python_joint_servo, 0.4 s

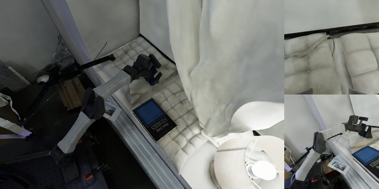R joints 21 154 144 -28 18 13, 643 196 90, 81 -2 -58, -3 -100 0, 74. Camera 297 -271 891, 24 43 -87, 88 -48 0
arm.servo_j([0.360, 2.690, 2.520, -0.487, 0.314, 0.230])
arm.gripper.move(0.074)

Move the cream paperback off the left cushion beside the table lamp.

arm.servo_j([0.421, 2.497, 2.198, -0.460, 0.323, 0.278])
